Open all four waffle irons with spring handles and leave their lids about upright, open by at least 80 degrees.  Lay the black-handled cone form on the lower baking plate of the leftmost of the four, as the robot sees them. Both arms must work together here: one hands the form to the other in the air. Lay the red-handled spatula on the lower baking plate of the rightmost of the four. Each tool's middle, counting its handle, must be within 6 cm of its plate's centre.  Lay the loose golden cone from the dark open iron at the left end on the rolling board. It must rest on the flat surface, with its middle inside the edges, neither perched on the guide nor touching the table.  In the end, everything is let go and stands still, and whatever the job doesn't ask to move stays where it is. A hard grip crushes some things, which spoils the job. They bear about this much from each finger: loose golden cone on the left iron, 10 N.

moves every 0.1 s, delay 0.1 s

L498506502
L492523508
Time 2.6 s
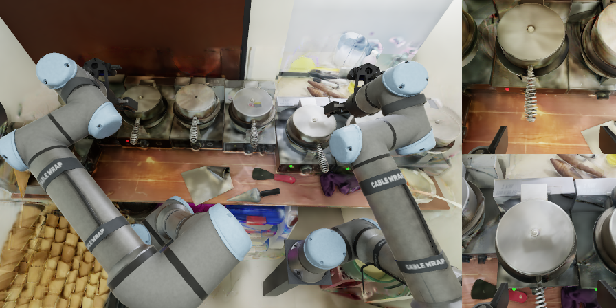C556 R594654393502587549600500497088 L410655397502588547600498500087

L485547516498501501500
L479573522497501501500
L477596524496501501500
L480610522496502501500
L485613516496502501500
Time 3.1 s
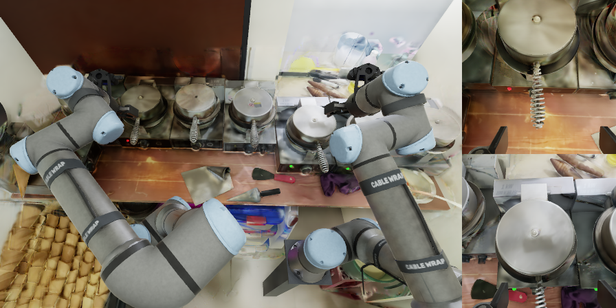C556 R594654393502587549600500497088 L405674403501589545600499499087

L491604510496501501500
L496582505497501501500
L499555501
L500533500
L501517500
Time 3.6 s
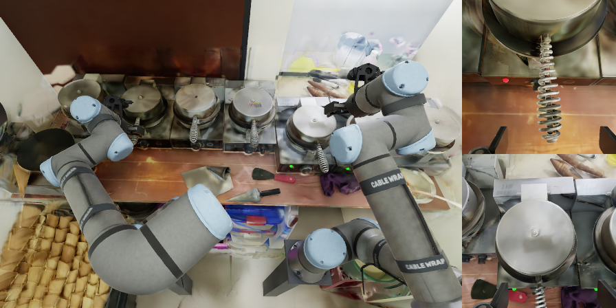C556 R594654393502587549600500497088 L402698405501591542600500498087

L501509500
L501504500
L501502500
hold
hold
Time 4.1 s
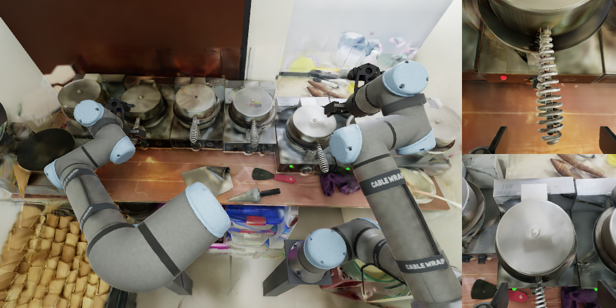C556 R594654393502587549600500497088 L402702405501591542600500498087

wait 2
R498508493
R493529474498500501500
R488559452496499501500
R486590433494499501500
R488613426494499500500
R492594442495499500500
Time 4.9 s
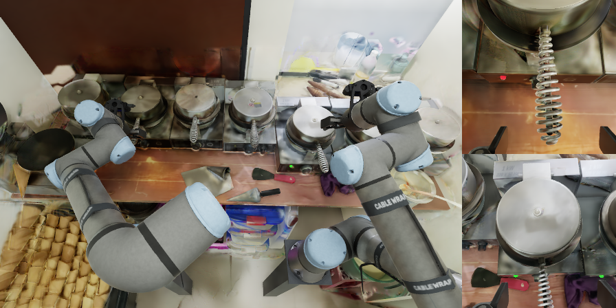C556 R592669381501589546600501497088 L403702405501591542600500498087

R496594450496499499500
R498576465497499499500
R499555476
R500535486
R500519493
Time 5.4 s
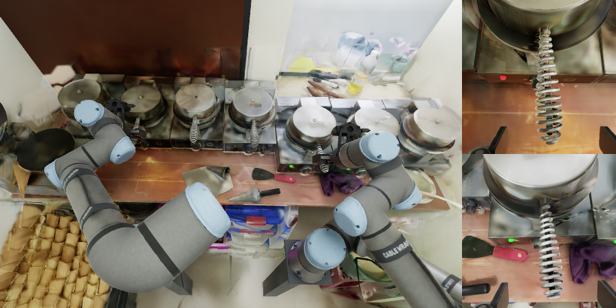C556 R591691369501590543600500498088 L403702405501591542600500498087

R500510497
R500505498
R500502499
hold
hold
